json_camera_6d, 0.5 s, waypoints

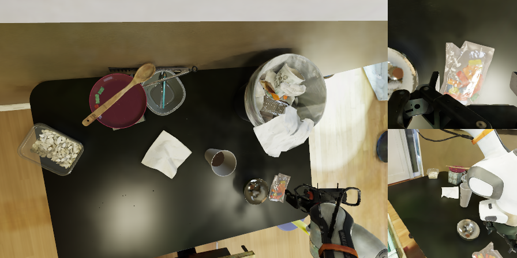R 439 270 838, -16 -23 96, 98 5 17, 88. Camera 840, 21 5 -98
{"arm": {"position": [0.439, 0.270, 0.838], "rotation": [0.084, -0.973, -0.216, 0.984, 0.047, 0.171], "gripper": 0.088}}

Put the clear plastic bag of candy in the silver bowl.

{"arm": {"position": [0.452, 0.258, 0.866], "rotation": [0.249, -0.968, 0.028, 0.948, 0.250, 0.196], "gripper": 0.088}}
